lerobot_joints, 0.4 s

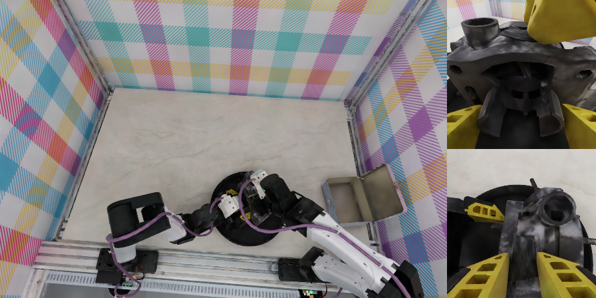R joints 44 59 40 -34 2 8, 212 -115 136, 47 39 -80, 59 -81 -5, 26. L joints -65 107 27 62 -9 -2, 200 -71 67, 53 -79 -32, -84 -55 -2, 75. Camera -90 -10 1000, 48 1 -88, 5 -100 1
{"right_j1.pos": 43.5, "right_j2.pos": 58.7, "right_j3.pos": 40.2, "right_j4.pos": -34.0, "right_j5.pos": 2.3, "right_j6.pos": 7.6, "right_grip.pos": 28, "left_j1.pos": -65.4, "left_j2.pos": 107.4, "left_j3.pos": 26.5, "left_j4.pos": 62.3, "left_j5.pos": -8.9, "left_j6.pos": -1.6, "left_grip.pos": 81}

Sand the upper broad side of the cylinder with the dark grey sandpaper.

{"right_j1.pos": 40.1, "right_j2.pos": 59.1, "right_j3.pos": 40.9, "right_j4.pos": -36.0, "right_j5.pos": 1.4, "right_j6.pos": 6.8, "right_grip.pos": 22, "left_j1.pos": -65.4, "left_j2.pos": 107.4, "left_j3.pos": 26.5, "left_j4.pos": 62.3, "left_j5.pos": -8.9, "left_j6.pos": -1.6, "left_grip.pos": 75}
